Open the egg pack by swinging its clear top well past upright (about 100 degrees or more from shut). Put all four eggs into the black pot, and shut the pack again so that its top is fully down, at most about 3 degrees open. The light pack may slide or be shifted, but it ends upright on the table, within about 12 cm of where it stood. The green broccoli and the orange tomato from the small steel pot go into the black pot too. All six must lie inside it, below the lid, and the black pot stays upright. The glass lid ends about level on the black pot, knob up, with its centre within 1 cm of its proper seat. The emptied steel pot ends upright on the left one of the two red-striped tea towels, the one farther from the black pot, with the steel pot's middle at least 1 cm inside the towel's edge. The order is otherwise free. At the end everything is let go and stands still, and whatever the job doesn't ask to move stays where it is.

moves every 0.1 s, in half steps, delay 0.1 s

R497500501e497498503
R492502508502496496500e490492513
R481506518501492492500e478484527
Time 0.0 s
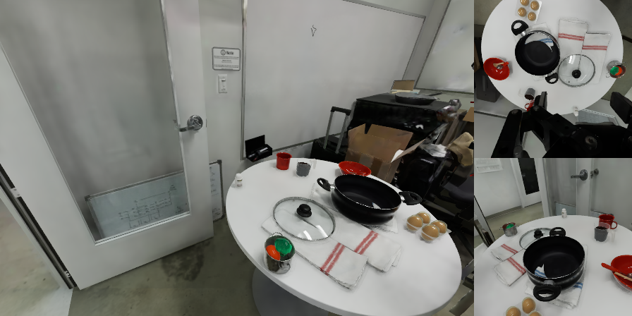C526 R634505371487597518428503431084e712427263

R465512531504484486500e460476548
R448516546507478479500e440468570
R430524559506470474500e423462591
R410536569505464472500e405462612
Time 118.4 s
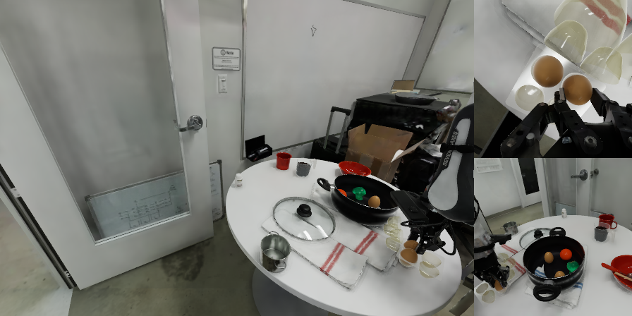C526 R649636361500600500528500596038e660469357

R500414500
R503382493
R504356486
R503342488
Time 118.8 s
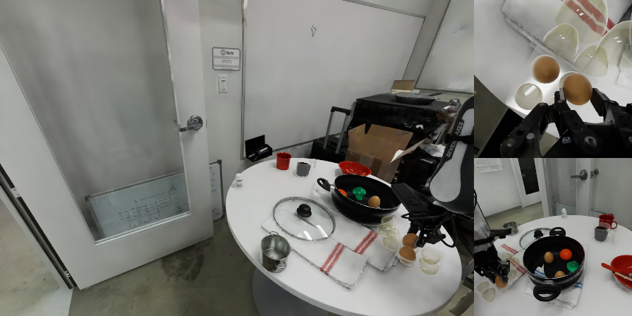C526 R649627363499600501528499596038e659461351

R501338492
R491352520
R482368547
R476404562
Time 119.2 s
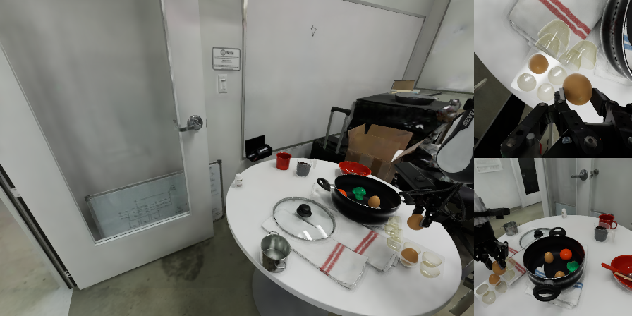C526 R648607372501600502527498596038e657444335

R470440566497502503490
R473468565495502502490
R476486568493502501490
R476494572493504501490
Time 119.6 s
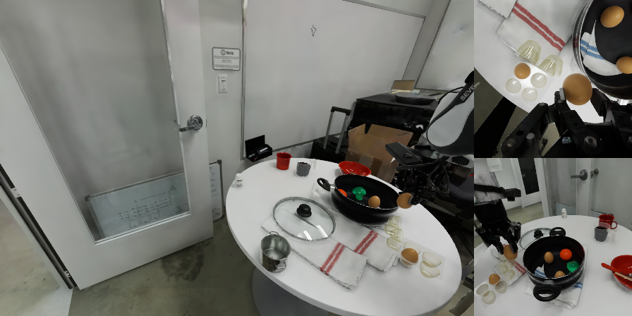C526 R645602383500600502527498596038e656440329

R474500573493504501490
R473510575494502500490
R470518576494502500490
R470524572494502500490
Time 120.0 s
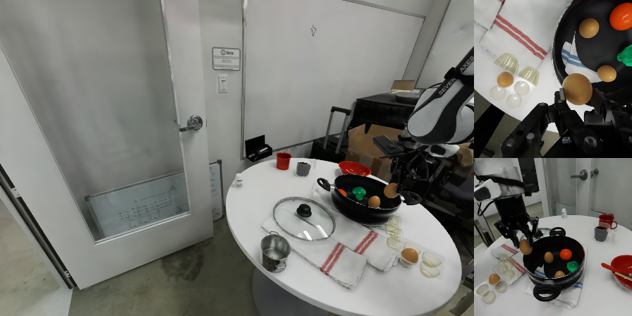C526 R642602396500600502527498596038e654444332

R473546558493502501490
R479568545493504501490
R482578533493502501490
R480592516492502503490
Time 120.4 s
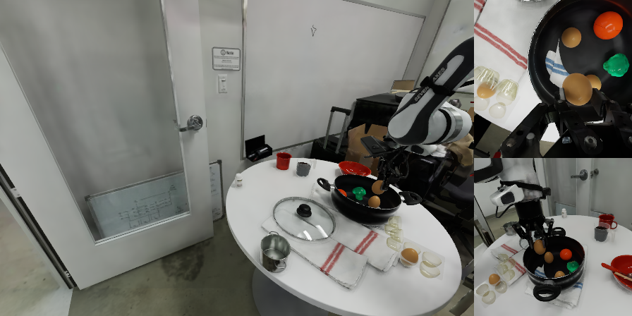C526 R641609406502600502527497596038e651452339

R479596504494502504490
R479594498495502507490
R480568496497502507490
R482556497497502507490
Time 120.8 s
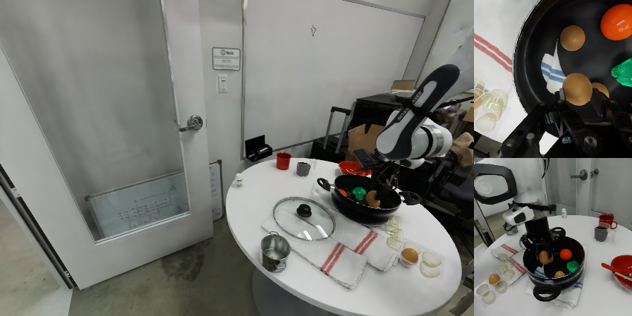C526 R641623406503600500527499596038e648462345

R479544498499502508490
R479538498499500508490
R480532496499500508490
R481528494500500506490
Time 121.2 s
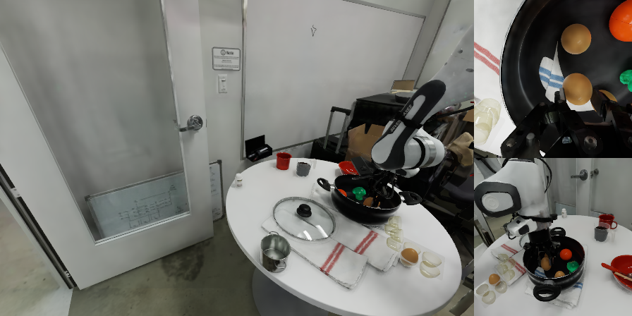C526 R641630407503600500527499596038e647469349

R481522494500502506490e499518508
R481518494500502506490
R482516492497502507490
R482512492497502507490
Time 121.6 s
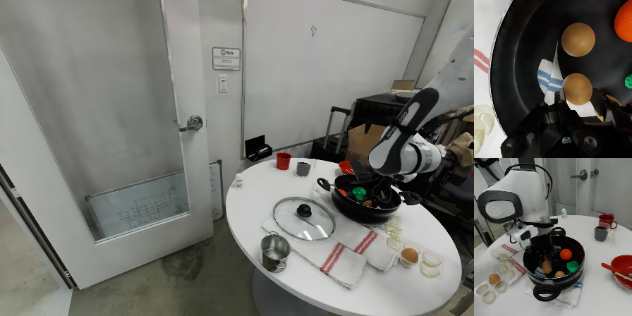C526 R641634407503600500528499596038e647473351

R482510492497502507490
R482510492497500507490
R482504492499500508490
R482502492499502508490
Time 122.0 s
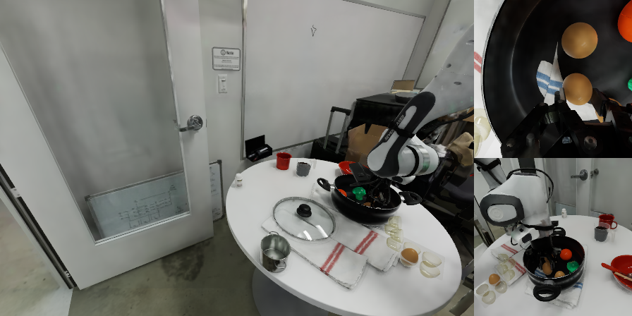C526 R641635407503600500527499596038e647474351

R482502490500502506490
R482502490498502506490
R483502489498502506514
R483502489498502506514
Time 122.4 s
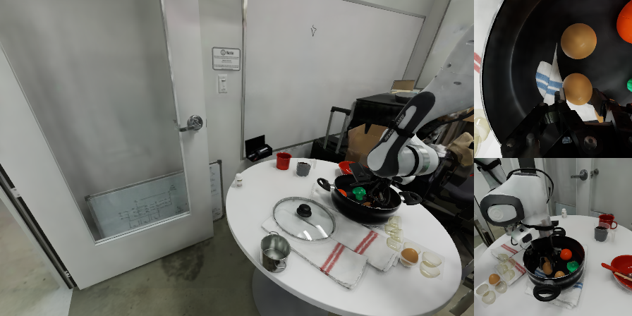C526 R640635407502600500528499596041e647474351

R483502489498500506514
R489500491498500504507
R496496498
R501494503
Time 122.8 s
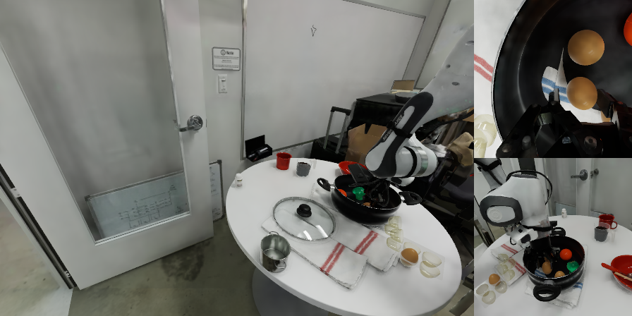C526 R638636406500600500528500596052e647474352

R503494503
R502494501
R500494500
R499494497
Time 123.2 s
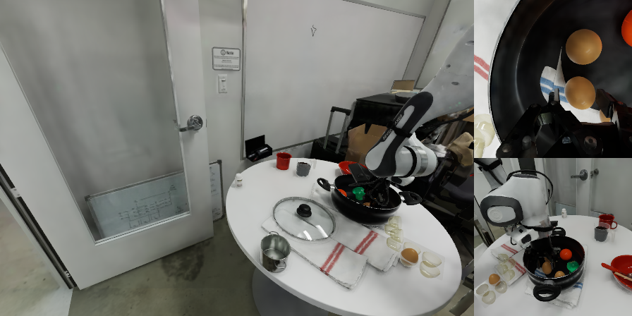C526 R638636406500600500528500596052e647474352

R499494497
R499494497
R499494497
R499494497
R502496496
R502498496
R502498494
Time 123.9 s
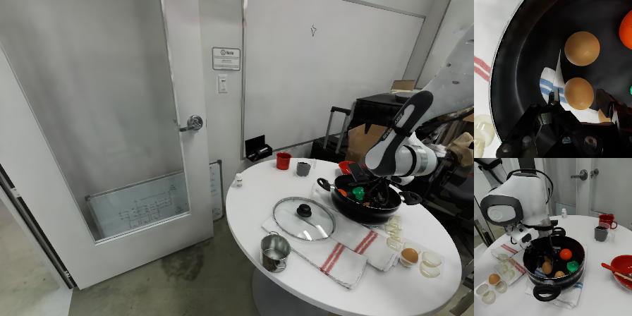C526 R638636407500600500528500596052e647474352

R502500494
R502500494
hold
hold
hold
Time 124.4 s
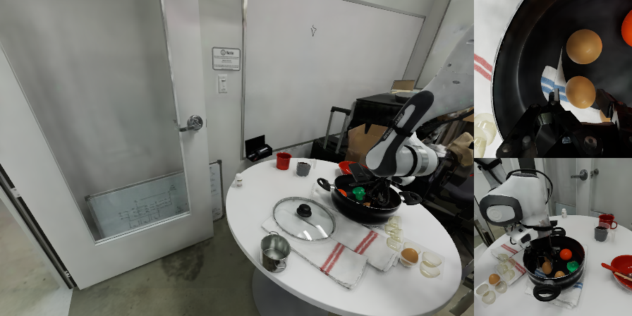C526 R639636406500600500528500596052e647474351

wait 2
R500474500
R500448500
R501410498
R503382493
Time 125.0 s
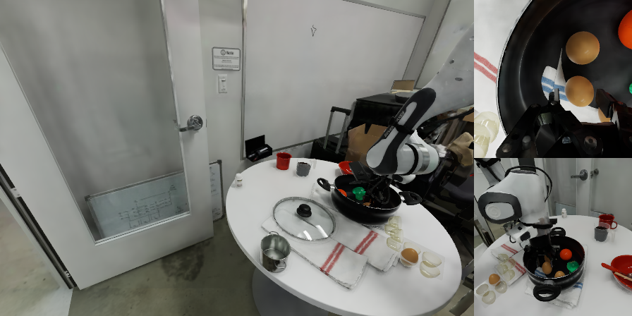C526 R638631407499600501528499596052e648469349

R506376459496504498500
R509378426496506498500
R512414399496510498500
R513446386496512498500
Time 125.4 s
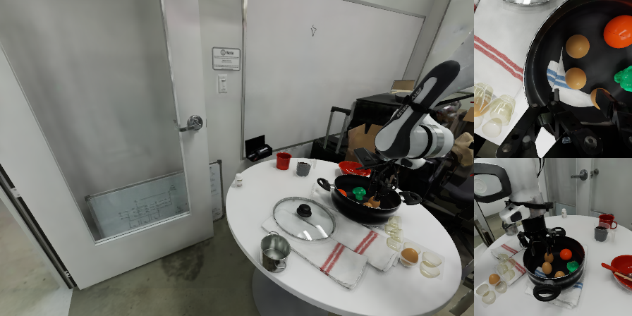C526 R637615401499600501528500596052e649457342

R514470393497514497500
R513486401501514498500
R509492406503514499500
R507494412503514499500
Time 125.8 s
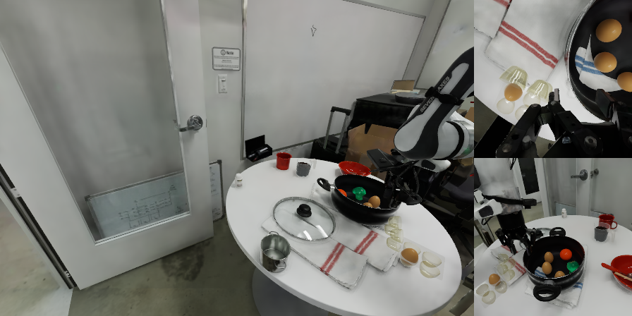C526 R639612384500600499533501594052e650449335

R504492413503514499500
R503490415502514501500
R501490416504514502500
R500500418504514502500
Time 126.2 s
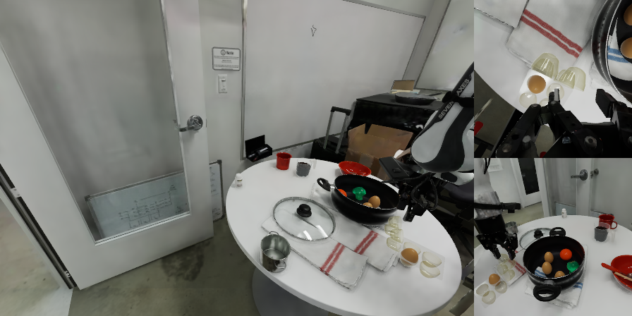C526 R640612369501600498537501593052e650447333

R503510421504516502500
R502518429502516501500
R503518458502514501500
R500534478502510501500
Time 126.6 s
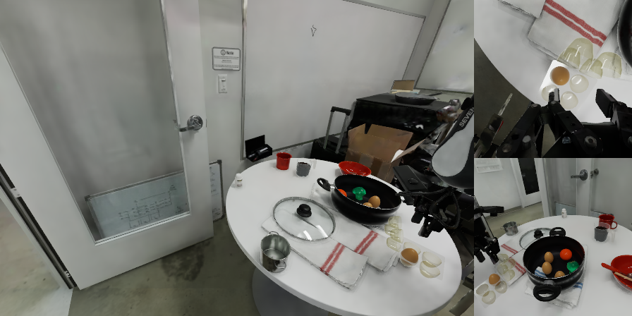C526 R641613355501600500541500591052e652447335

R497546492502508501500
R493554495499508502500
R493556497499508502500
R487554501499506502500
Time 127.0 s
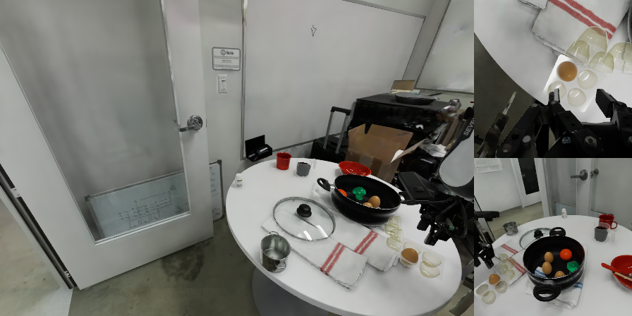C526 R642617353501600500542500591052e653450339

R483548504
R482544507
R482540507
R481538509500504504500
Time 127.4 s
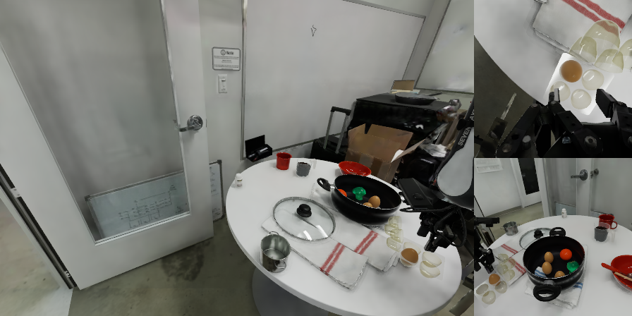C526 R642621351502600499542500591052e653455344

R483538510500506504500
R482534512501506503500
R484530513501506503500
R482524512501506503500
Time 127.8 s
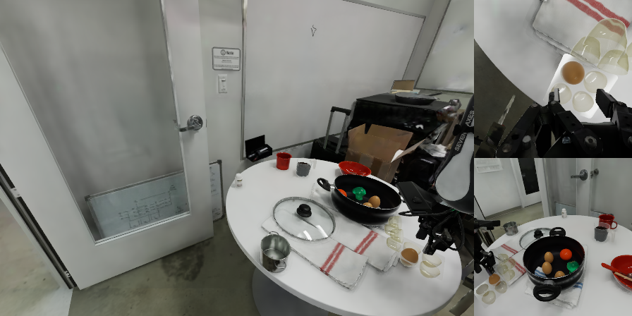C526 R642623351501600499542500591052e653458346

R482520512501506503500
R484518513501504503500
R485518511501504503500
R487516510
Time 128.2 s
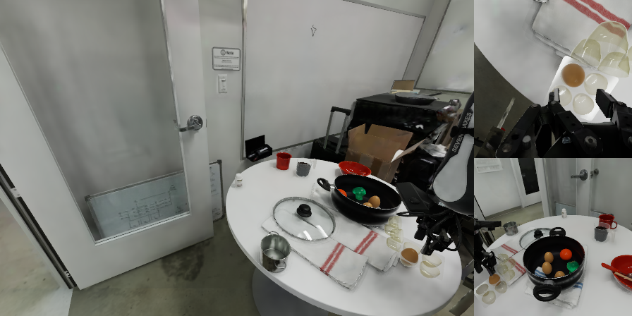C526 R641624352501600499543500590052e653459347

R493514506
R498508504
R501504503
hold
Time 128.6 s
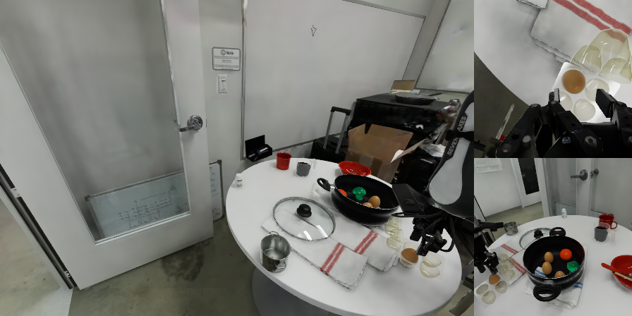C526 R640626353500600499544500590052e653461348

R502496501
R502496501
R502496501
R502496501
R502496501
R502496501
R502496501
R503496499
R502496501
R502496501
R503496499
R503496499
R503496499
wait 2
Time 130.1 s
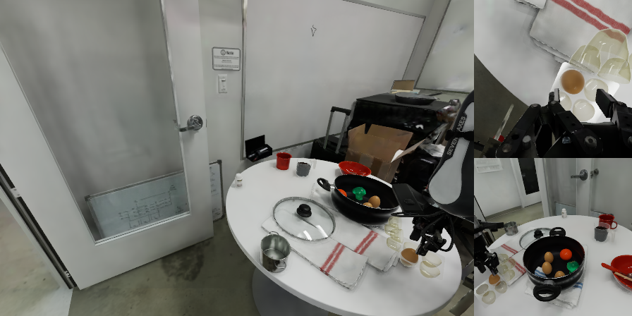C526 R640626353500600500544500590052e653461348

hold
hold
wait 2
R498518499
R498532499
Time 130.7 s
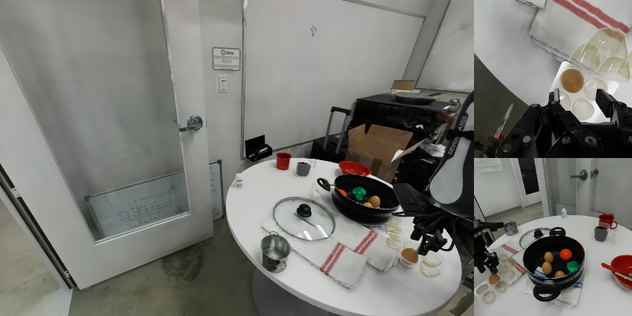C526 R640626353500600500544500590052e653461348

R500542500
R500550500
R498550504
R498548506
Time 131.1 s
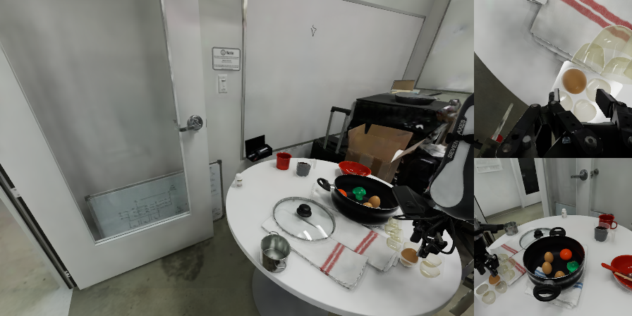C526 R641629352500600499543501590052e653464350

R496540505
R496538505
R496538505
R496538505
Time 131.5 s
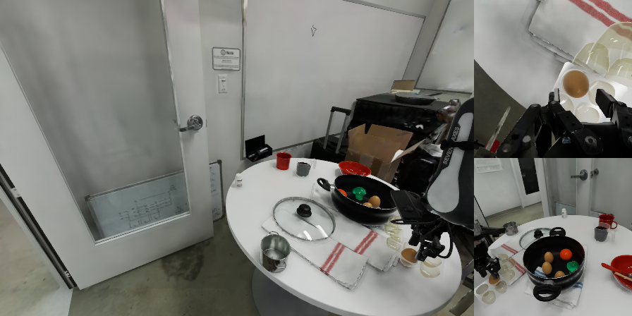C526 R641632352500600499543501590052e653467352

R496536505
R496532505
R496526505
R496522505
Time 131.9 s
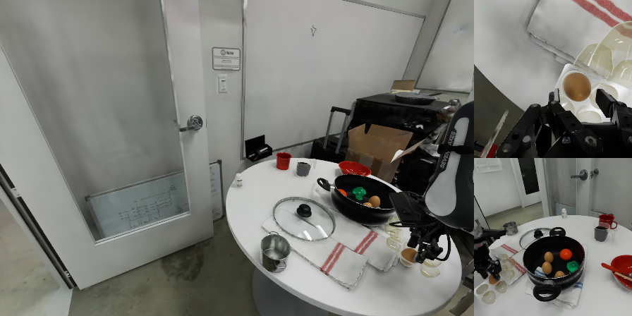C526 R641634352500600499543501590052e653470353

R496520505
R496518505
R497516503
R497514501502504501460
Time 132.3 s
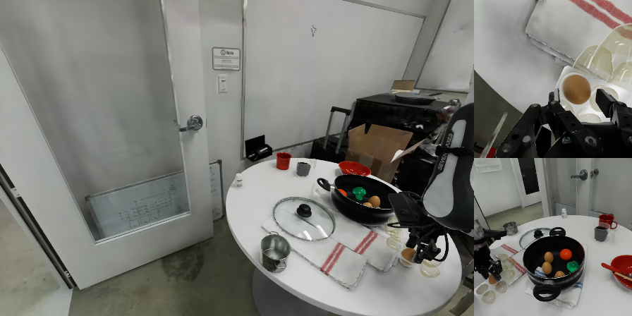C526 R641636353500600500543500590050e653472354

R498508499502502501460
R499502497499502502460
R497498497499500502461
R497498497499500502461e497494497
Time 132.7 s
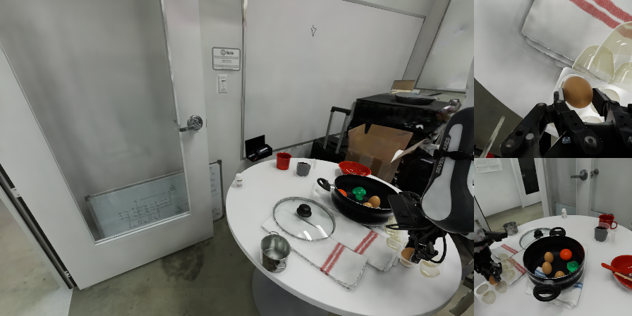C526 R641637353500600500544500590040e653473355

R497498497499500502461e496494494
R500498496
R500498496
R500498496
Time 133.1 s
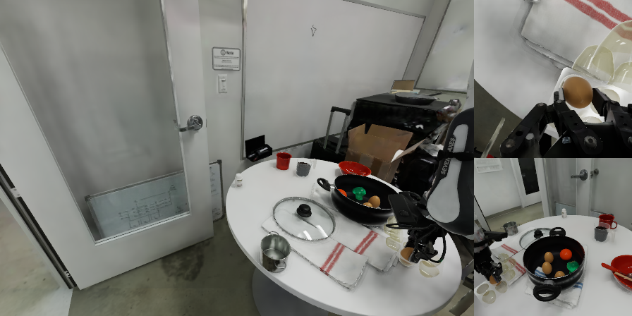C526 R640637353499600501545500589040e653473355

R500498496
R500498496
R500498496
R500498496
R500498496
R500498496
R500498496
R500498496
R500498496
R500478496
R500456496
R500432494
R501410492
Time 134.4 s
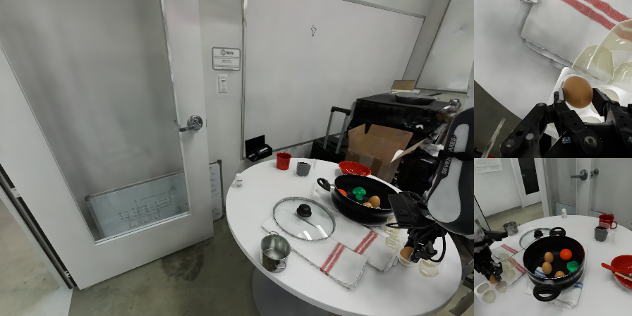C526 R640635354499600501545499589040e653470354

R502380490
R504358486
R503346493
R504340500
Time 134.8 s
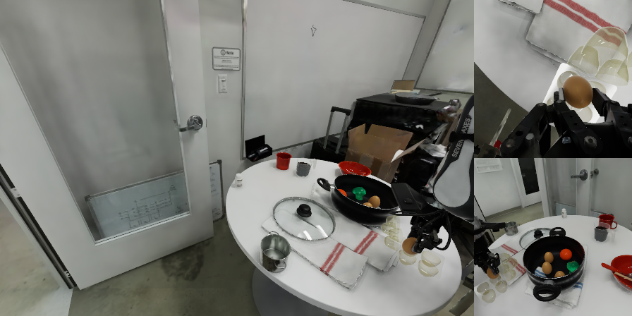C526 R640620356499600501545500590040e653455342

R502354531497494497490
R497370559498490499490
R490404572497490501490
R486438574495490502490
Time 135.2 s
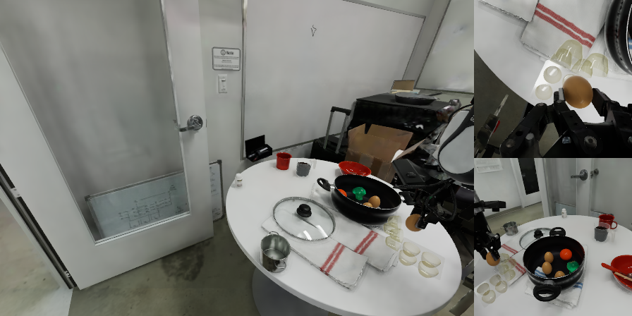C526 R640606365501600502540497591040e652442328

R489468573495492502490
R489484578495490502490
R487492582495490502490
R485496583493488501490
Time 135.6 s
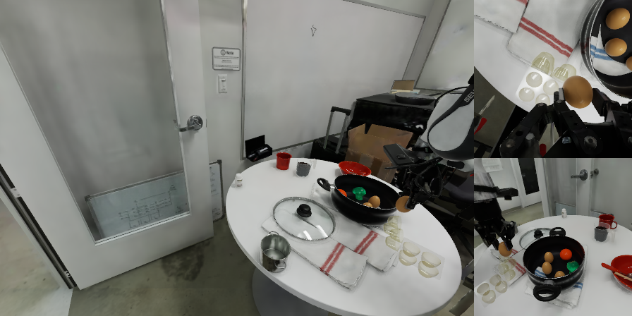C526 R639602378500600502537498593040e654440326

R485498587493486501490
R485498592496486500490
R484498589496486500490
R483500588495486502490
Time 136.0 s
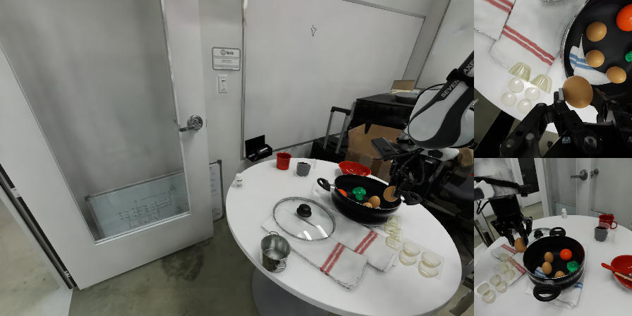C526 R638602392501600502533498595040e653443330

R482500590493484501490
R482498590493484501490
R483504593496484500490
R481512592496484500490
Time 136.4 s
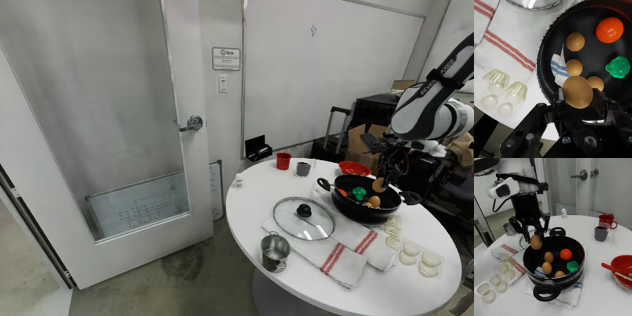C526 R637602406501600502527498596040e652448336

R480518585495484502490
R481542570493486501490
R481562555493488501490
R479574541495492502490
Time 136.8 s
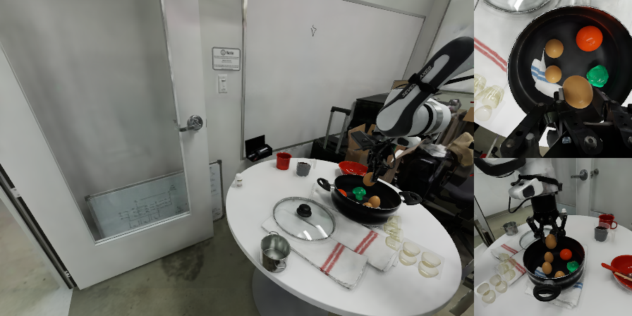C526 R638607418501600502522498597040e651455342

R477586525495492502490
R475592513496494505490
R475588509498496506490
R475562507498496506490e484554522
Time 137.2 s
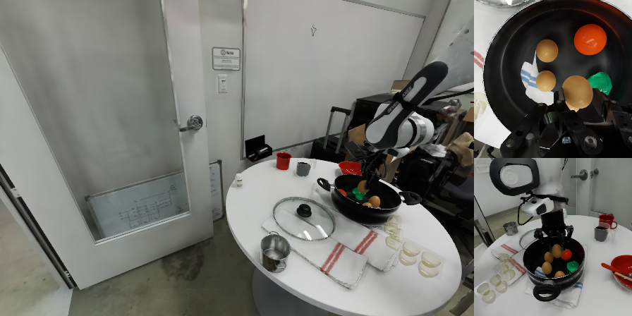C526 R638620420502600500521500598040e649466348

R475550507500496506490e487546516
R473540508500496506490
R471534507501498507490
R472532504501498507490
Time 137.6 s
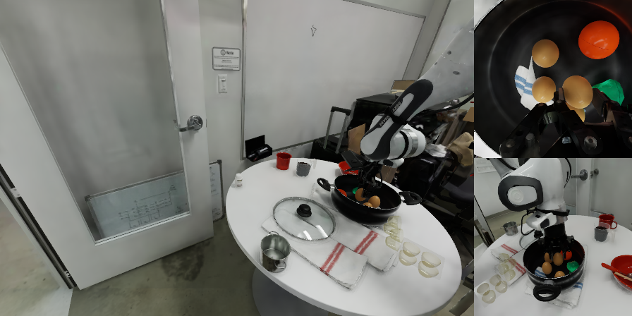C526 R638629420503600499521500598040e648473351

R474526504500498506490
R477520503500498506490
R476516505500498506490
R475514503500498506490
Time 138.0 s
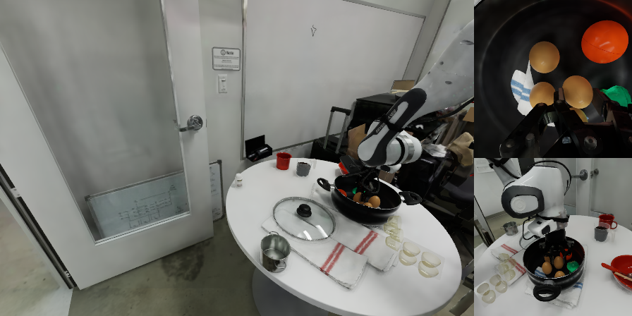C526 R638634420503600499520500598040e647477353

R475508503501498507490
R475508503501498507490
R476508501500498506490
R478504501500498506490
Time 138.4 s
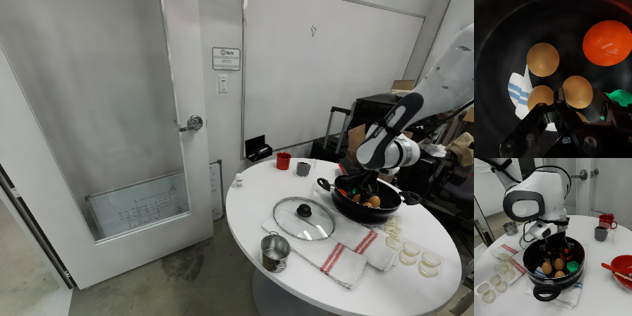C526 R637636421503600500520499598040e647479353

R478502501500498506490
R478502500500498506490
R478502500500498506490
R478502500500498506514
R479502498500498506512
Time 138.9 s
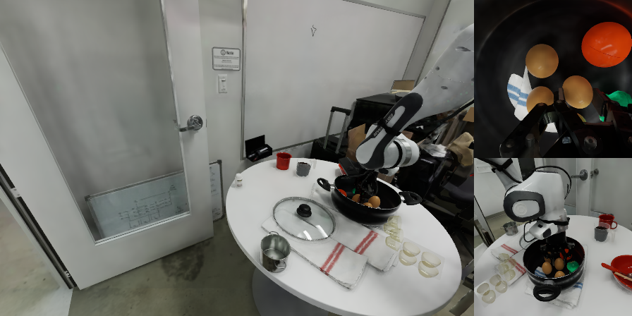C526 R636636421501600500520500598043e647480353

R484502497498498504512
R492500499499500502505
R499496502
R504492502
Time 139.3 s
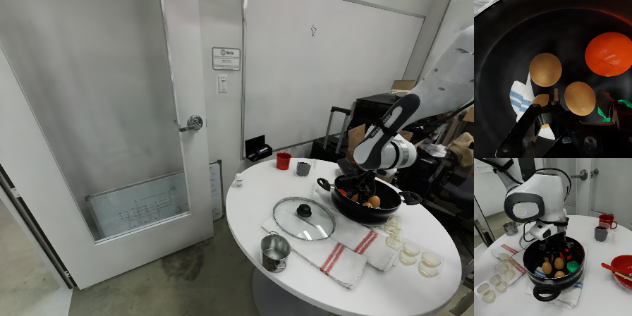C526 R634637421500600500520500598052e647481354

R504492502
R504492500
R503492499
R503492499
R503492499
R503492499
R503494497
R503496497
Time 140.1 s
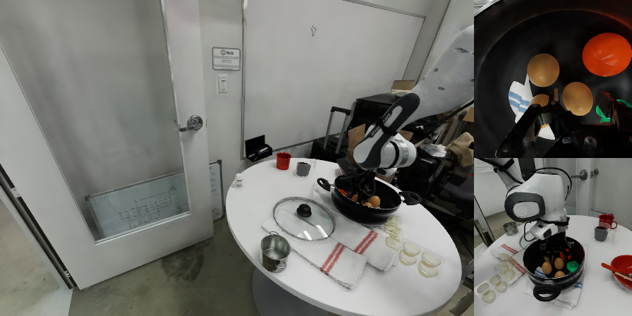C526 R634636421500600500520500598052e647481354

R504498495
R503498493
R503498493
R502498494
R500498496
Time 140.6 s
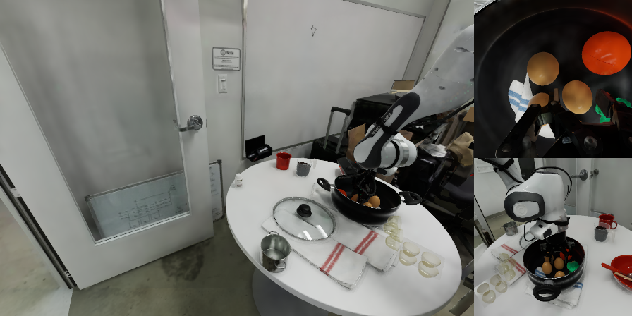C526 R635636421500600500520500598052e647480354

hold
hold
hold
hold
hold
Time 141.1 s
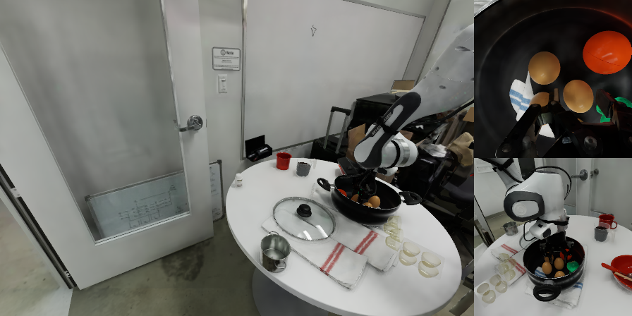C526 R635636421500600500520500598052e647480353

hold
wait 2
R502474501
R500448500
R496420488
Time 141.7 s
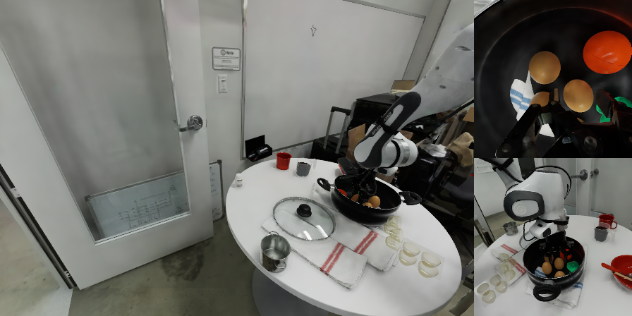C526 R635634421500600500520500598052e646477352

R491400475
R487406458490488498500
R488420445481478494500
R490438437473468491500
